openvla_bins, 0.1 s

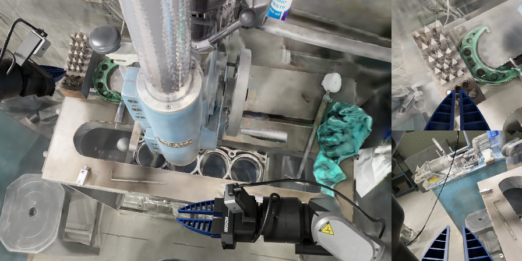R -25 181 703, -98 1 21, 13 -75 64, 16. L -348 -148 859, 38 -24 89, 80 57 -19, 5. Camera 878, 0 -31 -95

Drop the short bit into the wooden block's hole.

128 128 128 128 128 128 40 128 128 129 128 128 128 0
